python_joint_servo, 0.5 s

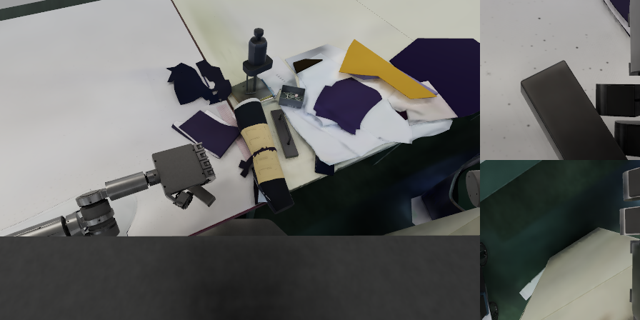R joints 158 -66 63 32 -26 -97 -101, 380 -799 264, 8 40 -91, 81 51 30, 64, tips -107 -38 151, -135 -104 151, -114 -126 153, -51 -80 41, -35 -101 42. L joints -105 -56 -24 93 -166 -5 -25, 301 169 89, 8 25 -97, 92 -39 -2, 29, tips -110 52 145, -120 100 138, -88 108 138, -47 84 40, -29 104 40. Torso joints 14. Base. Head 0 61. Camera 38 2 763, 48 1 -88, 0 -100 -1
right.servo_j([2.765, -1.151, 1.104, 0.554, -0.452, -1.698, -1.768])
right.gripper.move(0.064)
right.move_thumb(-0.107, -0.038, 0.151)
right.move_index(-0.135, -0.104, 0.151)
right.move_middle(-0.114, -0.126, 0.153)
right.move_ring(-0.051, -0.080, 0.041)
right.move_little(-0.035, -0.101, 0.042)
left.servo_j([-1.831, -0.984, -0.426, 1.629, -2.889, -0.092, -0.430])
left.gripper.move(0.029)
left.move_thumb(-0.110, 0.052, 0.145)
left.move_index(-0.120, 0.100, 0.138)
left.move_middle(-0.088, 0.108, 0.138)
left.move_ring(-0.047, 0.084, 0.040)
left.move_little(-0.029, 0.104, 0.040)
torso.move(0.014)
base.move(0.000, 0.000, 0.000)
head.move(0.001, 1.071)

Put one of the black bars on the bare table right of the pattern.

right.gripper.move(0.061)
right.move_thumb(-0.106, -0.038, 0.151)
right.move_middle(-0.115, -0.126, 0.153)
right.move_ring(-0.052, -0.080, 0.041)
right.move_little(-0.035, -0.101, 0.041)
left.servo_j([-2.258, -1.247, -0.168, 0.855, -2.737, -0.841, -0.651])
left.gripper.move(0.020)
left.move_thumb(-0.109, 0.051, 0.145)
left.move_index(-0.119, 0.100, 0.138)
left.move_middle(-0.088, 0.107, 0.138)
base.move(0.000, 0.000, -0.001)
